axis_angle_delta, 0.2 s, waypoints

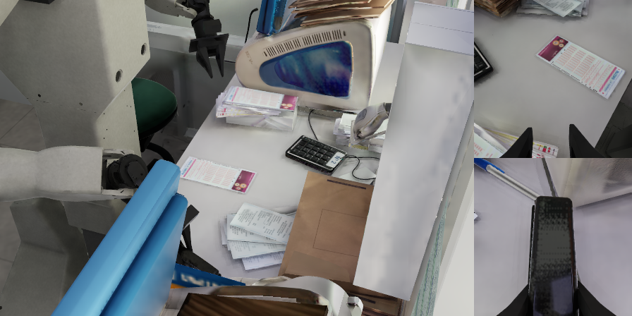R 360 -286 74, 61 -18 -77, -27 -96 1, 30. L 239 247 176, 48 -67 -57, -82 -58 -2, 27. Camera 705 -997 989, -24 73 -64, 95 31 0

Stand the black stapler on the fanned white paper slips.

right position: 0.0 0.0 0.0; rotation: 0.33 -0.05 -0.94 0.1; gripper: 1.3
left position: 0.0 0.0 0.0; gripper: 2.7
